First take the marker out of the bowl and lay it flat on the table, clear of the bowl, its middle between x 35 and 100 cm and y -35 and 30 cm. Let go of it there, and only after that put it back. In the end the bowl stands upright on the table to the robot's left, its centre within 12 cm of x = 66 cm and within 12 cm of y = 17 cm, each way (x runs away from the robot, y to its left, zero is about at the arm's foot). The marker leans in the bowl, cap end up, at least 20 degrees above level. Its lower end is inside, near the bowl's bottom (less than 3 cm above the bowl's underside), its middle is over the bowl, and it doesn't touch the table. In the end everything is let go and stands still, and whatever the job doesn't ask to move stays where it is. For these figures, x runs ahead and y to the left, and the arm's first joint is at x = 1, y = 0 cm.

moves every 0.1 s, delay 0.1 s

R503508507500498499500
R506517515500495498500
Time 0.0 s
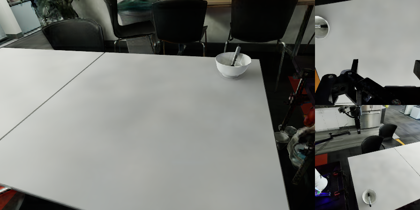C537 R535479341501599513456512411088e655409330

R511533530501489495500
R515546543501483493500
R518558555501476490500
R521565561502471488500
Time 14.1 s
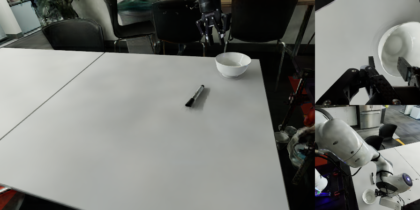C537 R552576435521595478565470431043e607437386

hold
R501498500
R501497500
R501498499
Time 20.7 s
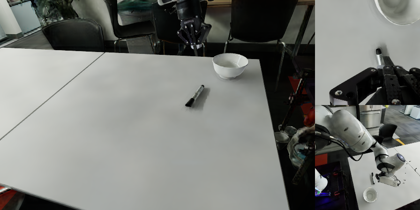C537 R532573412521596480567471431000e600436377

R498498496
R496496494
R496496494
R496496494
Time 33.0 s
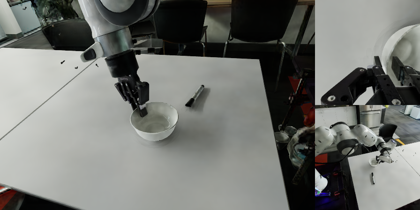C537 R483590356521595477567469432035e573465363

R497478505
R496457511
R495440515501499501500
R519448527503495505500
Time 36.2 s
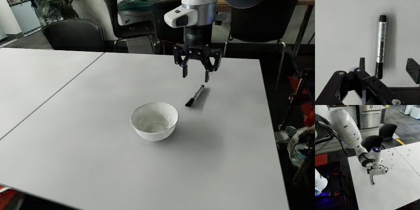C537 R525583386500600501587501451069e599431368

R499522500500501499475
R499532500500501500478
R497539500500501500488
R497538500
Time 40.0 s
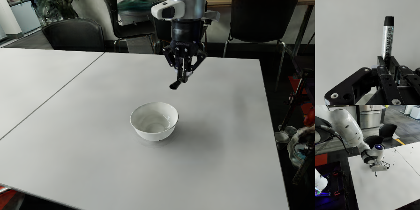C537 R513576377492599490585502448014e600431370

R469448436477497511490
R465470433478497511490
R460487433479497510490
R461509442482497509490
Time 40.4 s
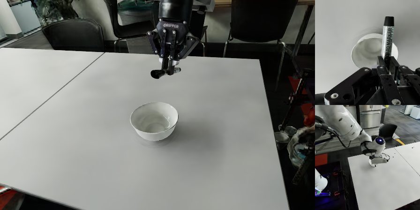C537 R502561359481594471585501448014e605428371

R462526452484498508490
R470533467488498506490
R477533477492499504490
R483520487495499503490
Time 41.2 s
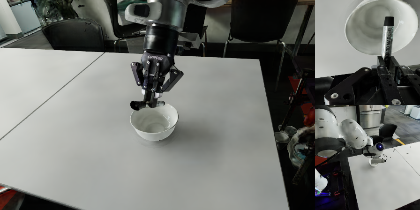C537 R491572343475586456586498448014e595442379

R497494500
R498495499
R499496498
R500496498
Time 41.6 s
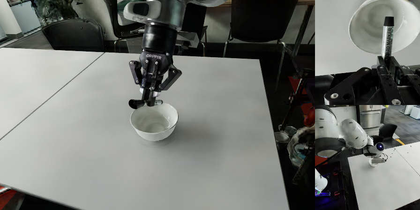C537 R490572343474586456586500450014e595442379

R501497498
R501498500
R502498501
R502499501
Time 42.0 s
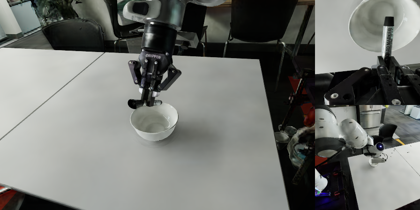C537 R490571343474586456587500450014e595442379

R502499501
R502499501
R502500500
R503500500
R503501500
R503501500
R503501500
R502500500
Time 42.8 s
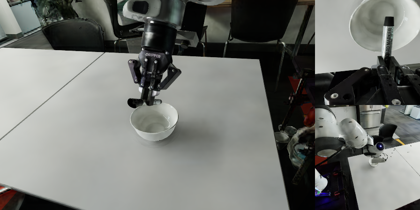C537 R490571343474586456587501450014e595442379

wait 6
R499512499
R498523498
R496533496499500500490
R493541494
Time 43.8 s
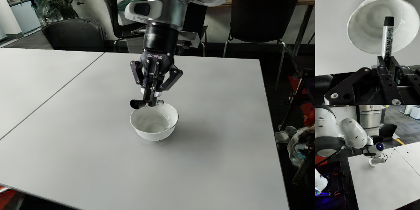C537 R491573343475586456586500450014e595442379

R489541493
R486539494498499503490
R485531495499499503490
R485525497499499503490
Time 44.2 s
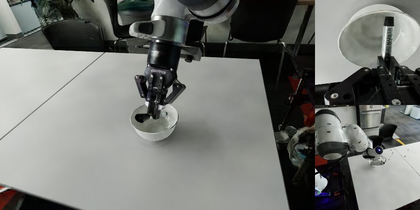C537 R492582341476586455586498449014e591448380

R485518498500499503490
R486513499500498503490
R487510499500498503490
R488509499501498503490
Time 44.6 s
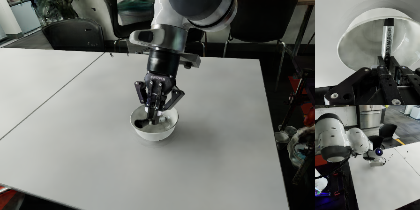C537 R491585341475586455586498449014e590451381

R489509498501498503490
R489509498
R491509498
R493507499
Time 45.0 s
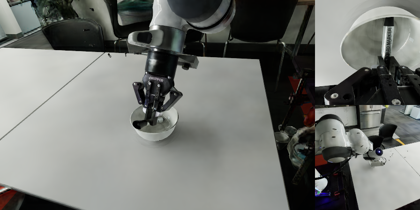C537 R490586341474585455586500450014e589452382

R496504500500500500521
R498501501500500500521
R500498502500500500521
R502497501500500500512
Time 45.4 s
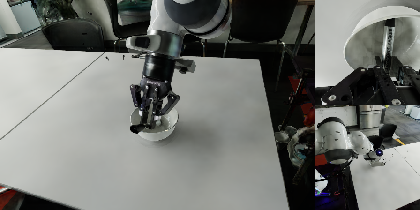C537 R488587341474585455587500450028e588454382

R505489505
R508481509
R513463517
R519447523
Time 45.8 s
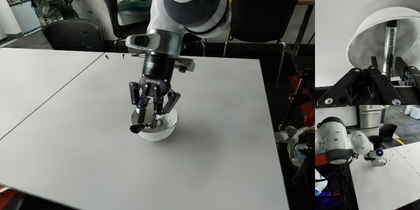C537 R487586342473585455586501449036e589453383

R526436525499499498539
R532432526500499497539
R533441520500499497536
R531452513500499497526
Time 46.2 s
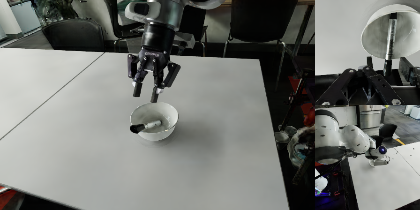C537 R488571351471584455586502449053e597445385

R527471503500499497516
R522484497500499497506
R519493494499500497500
R516495493499500497500
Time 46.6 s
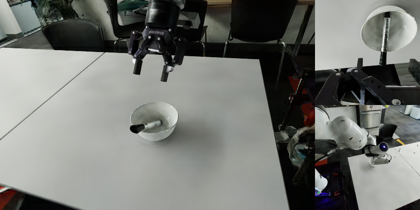C537 R492562354472585456586503450075e604438384

R514495494
R513494496
R511494497
R509495499
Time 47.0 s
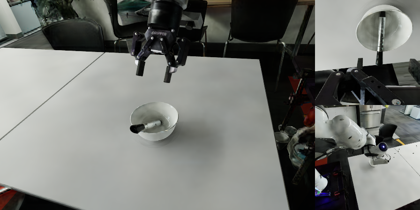C537 R494562353473585455586501450075e604437383

R505496500
R502499500
hold
hold
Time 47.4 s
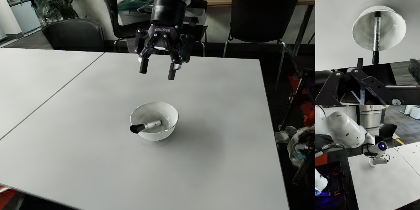C537 R496560353474586455586500450075e606435382

R498501500
R498501500
R498501500
R498501500
R498501500
R498501500
R498501500
R498501499
R498501499
R498501499
R498501500
R497500500
R497500500
R497499501
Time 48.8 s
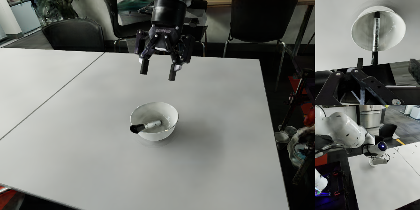C537 R496561353474585455586500450075e606435382

R498499500
hold
hold
hold
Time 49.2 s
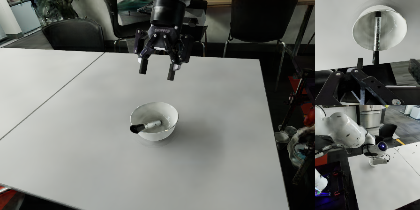C537 R495561353474585455586500450075e605435382

hold
hold
hold
hold
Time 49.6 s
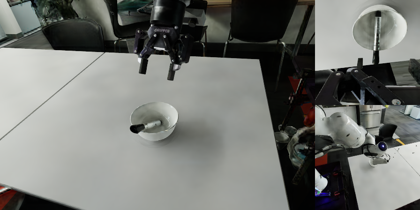C537 R495561353474585455586500450075e605435382

hold
hold
hold
hold
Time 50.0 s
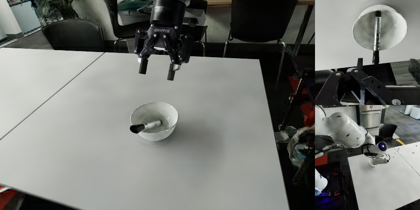C537 R495561353474585455586500450075e605435382

hold
hold
hold
hold
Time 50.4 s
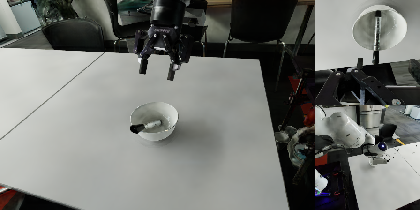C537 R495561353474585455586500450075e605435382

done
